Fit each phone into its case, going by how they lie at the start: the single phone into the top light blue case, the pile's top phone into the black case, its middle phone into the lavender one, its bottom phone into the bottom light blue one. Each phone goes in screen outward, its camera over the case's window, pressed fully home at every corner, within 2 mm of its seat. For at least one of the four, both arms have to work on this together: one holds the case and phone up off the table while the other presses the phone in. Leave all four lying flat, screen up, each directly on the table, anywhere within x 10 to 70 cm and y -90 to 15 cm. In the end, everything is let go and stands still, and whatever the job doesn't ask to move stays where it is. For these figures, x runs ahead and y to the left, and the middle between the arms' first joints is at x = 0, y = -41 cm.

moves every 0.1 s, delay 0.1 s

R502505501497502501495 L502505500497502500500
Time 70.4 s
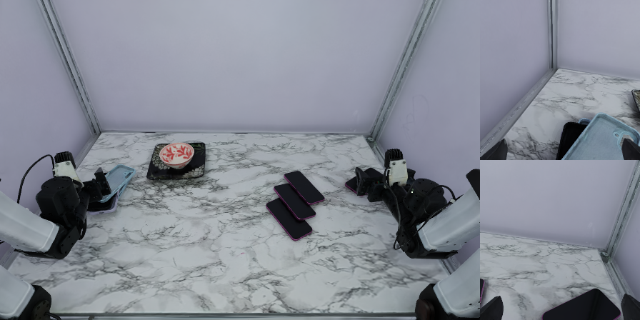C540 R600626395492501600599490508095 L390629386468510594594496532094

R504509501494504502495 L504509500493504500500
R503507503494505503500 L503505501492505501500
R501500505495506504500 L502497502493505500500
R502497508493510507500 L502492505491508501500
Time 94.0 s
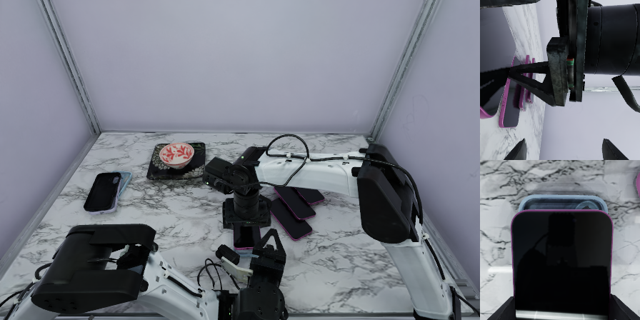C540 R509653360505598519600495503071 L521634339522500598502400500062

R501507498499500498490
R502507498
R502509498
R502508498499500498490
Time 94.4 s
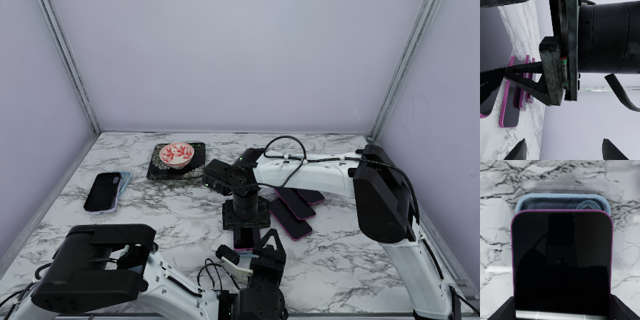C540 R510655360506598518600493503071 L521634339522500598502400500062

R502508498
R503510498498500498490
R502508498
R501506498
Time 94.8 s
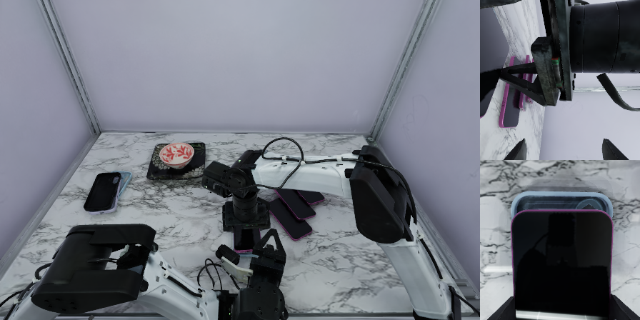C540 R510656360507598517600493503071 L521634339522500598502400500062

R501506498
R501506498
R501506498
R501506498
R501506498
R501506498
R501505498
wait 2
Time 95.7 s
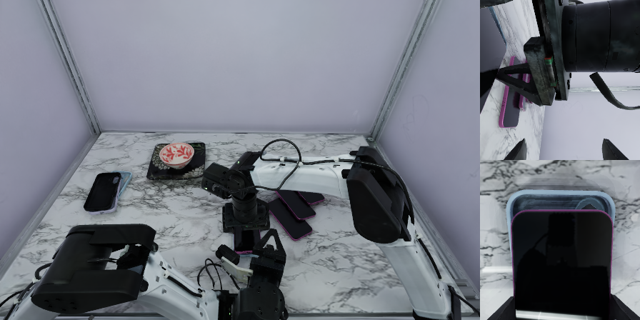C540 R510657360508598517600492503071 L521634339522500598502400500062

hold
R501500498
R501500498
R501500498
R501500498
R501500498
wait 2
R500501500
R499501501
R499501503500500501490
R498501504
R499501506501500502490
R499501507
R500502509501500502490
R499502510502500502490
R500502511502501503490
R500502512502501502490
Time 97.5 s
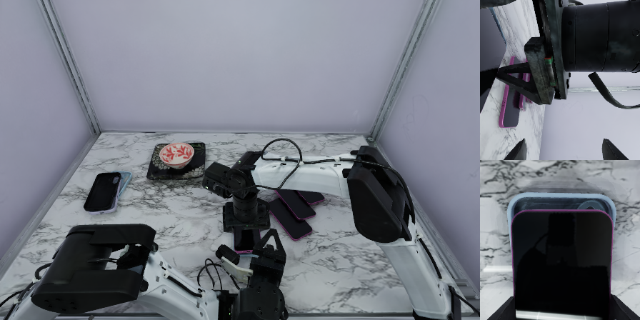C540 R510657360507598517600493504071 L521634339522500598502400500062

R500502511
R500502510
R500502508
R500502506
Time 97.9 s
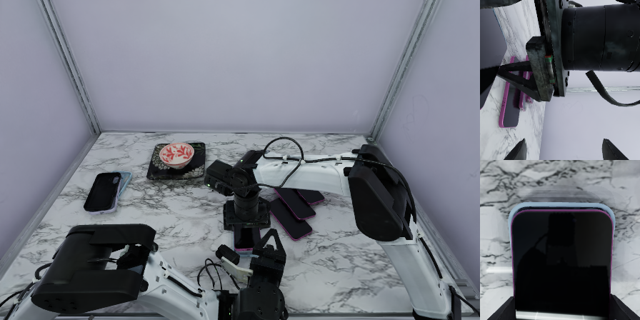C540 R510657362505598517600495503071 L521634339522500598502400500062

R500501504
R500501504
R500501503
R500501503
R500501503
R500500503
R500500503
R500500503
R500500503
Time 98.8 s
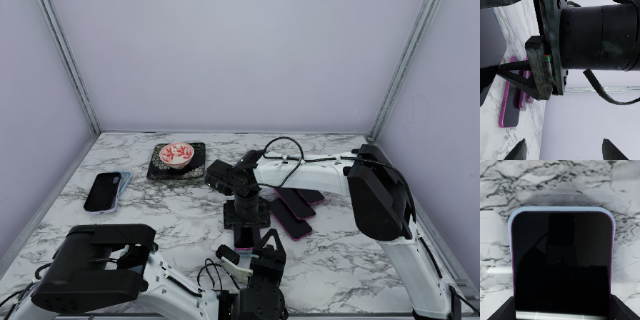C540 R510657362505598517600495503071 L521634339522500598502400500062

R500500503
R500500502
R500500502
R500500502
R500500502501500500521
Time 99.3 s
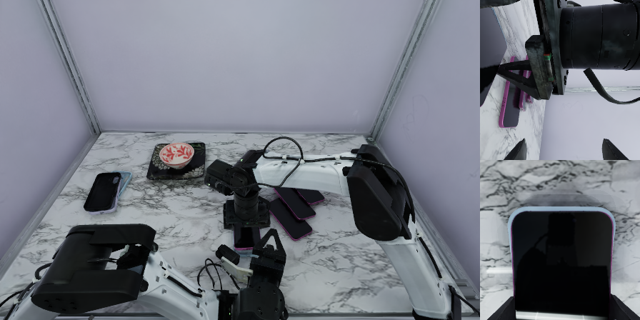C540 R510657362505598517600494503071 L521634339522500598502400500062

R500500502501500501521
R499500502501500501517
R497496499
R496498496500500503500
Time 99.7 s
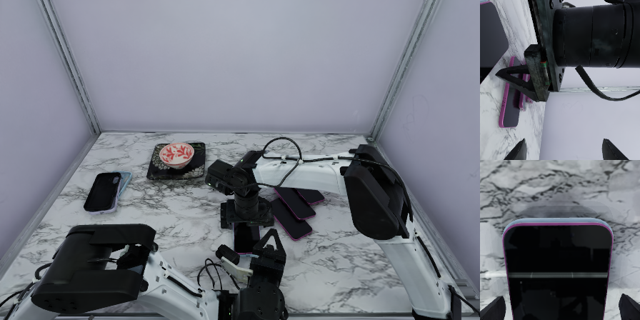C540 R510659364506598519600494502091 L521634339522500598502400500062

R496500495500500504500
R496502494499500504500
R497502492499500504500
R498500492499500504500
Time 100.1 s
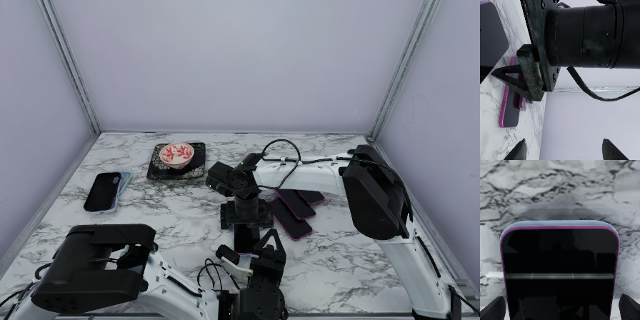C540 R510661365505598519600495502091 L521634339522500598502400500062

R500500491498500504500
R500499490498500503500
R500499490497500502500
R500498490497500502500
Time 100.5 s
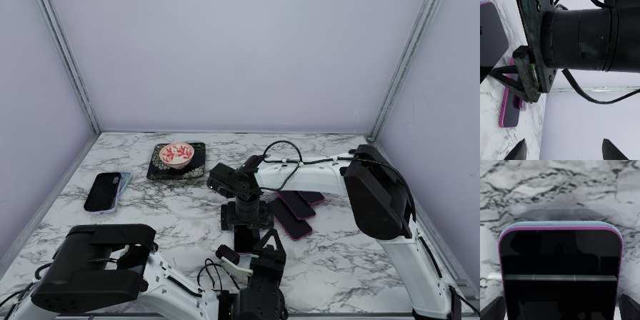C540 R510661365503598520600496502091 L521634339522500598502400500062

R500498490497500502500
R500498490497500502500
R500498490497500502500
R500498491497500501500
R499498492497500501500
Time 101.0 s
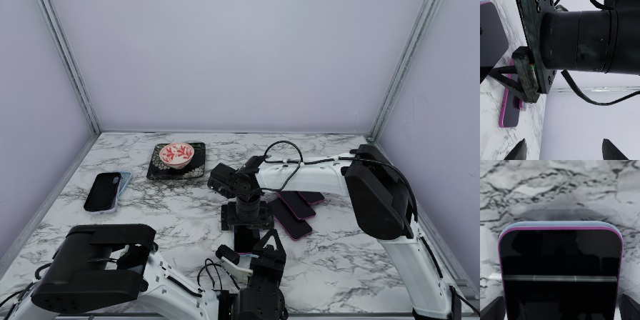C540 R510661364502598521600497502091 L521634339522500598502400500062

R500498493
R501498494
R501497496
R501497498
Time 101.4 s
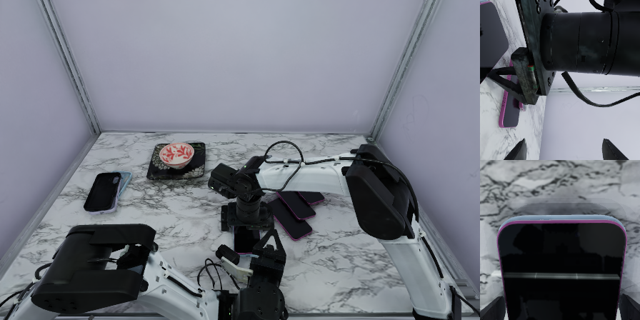C540 R510662363501598519600499502091 L521634339522500598502400500062

R501497499
R500497500
R500497501
R500497501
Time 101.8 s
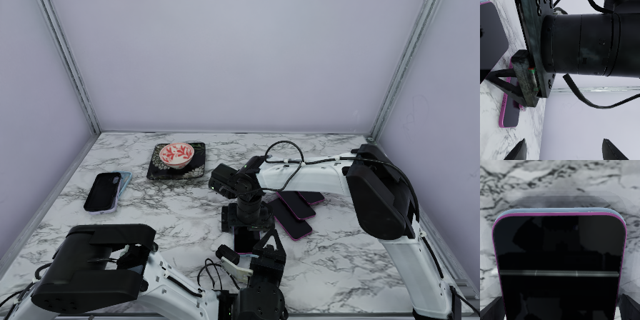C540 R510662362501599517600498501091 L521634339522500598502400500062

R499497502
R499498502
R498498502
R498498502
